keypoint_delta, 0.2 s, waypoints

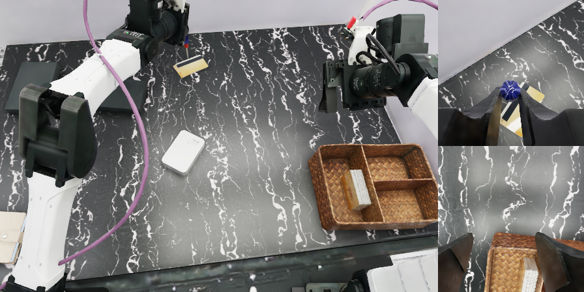R 295 533 394, -11 82 56, 98 0 19, 72. L -64 566 646, 40 35 85, 90 1 -43, 19. Camera 708, 5 89 46, 100 -6 0

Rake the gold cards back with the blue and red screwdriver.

R499500500497501499506500502 L520502456485523494520524479
